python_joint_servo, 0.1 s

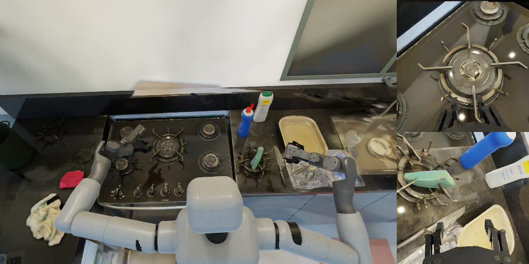R joints -34 64 52 -114 11 15 69, 401 -372 207, 63 38 -68, 78 -31 55, 67. L joints -82 78 92 -90 -65 28 -36, 511 327 103, 53 -50 -69, -69 -73 0, 31. Camera -156 37 1229, 55 2 -83, -1 -100 -2
right.servo_j([-0.593, 1.117, 0.916, -1.998, 0.201, 0.265, 1.196])
right.gripper.move(0.067)
left.servo_j([-1.435, 1.353, 1.604, -1.571, -1.132, 0.481, -0.626])
left.gripper.move(0.031)

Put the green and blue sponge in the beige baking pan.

right.servo_j([-0.613, 1.266, 0.900, -2.010, 0.133, 0.207, 1.207])
right.gripper.move(0.066)
left.servo_j([-1.438, 1.356, 1.601, -1.572, -1.132, 0.480, -0.627])
left.gripper.move(0.032)
